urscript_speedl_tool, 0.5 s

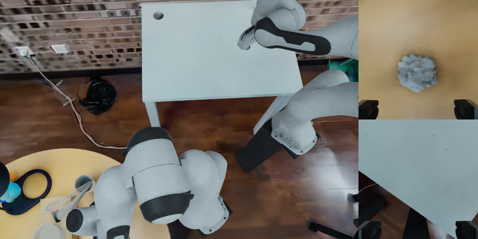R 315 985 714, 1 100 -2, 78 0 62, 78. L -263 1213 5, 23 97 -4, 18 0 98, 78. Camera 1293, 0 94 35, 100 0 0

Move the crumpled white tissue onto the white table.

speedl(in_tool([0.000, 0.000, 0.000, 0.00, 0.00, 0.00]), a=5) # right
rq_move(1) # right
speedl(in_tool([-0.002, -0.006, 0.019, 0.00, 0.00, -0.04]), a=5) # left
rq_move(0) # left
